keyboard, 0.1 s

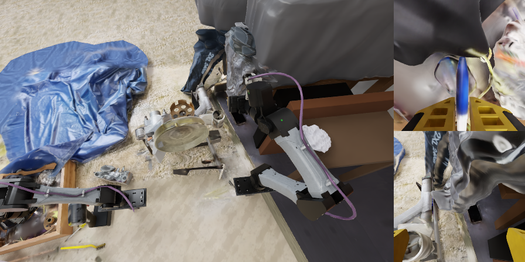R 174 600 467, -8 55 83, 99 -1 11, 93. L -836 1002 101, -24 96 13, 47 0 88, 9. Camera 1107, -2 88 47, 100 2 0

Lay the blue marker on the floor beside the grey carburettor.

L> x9
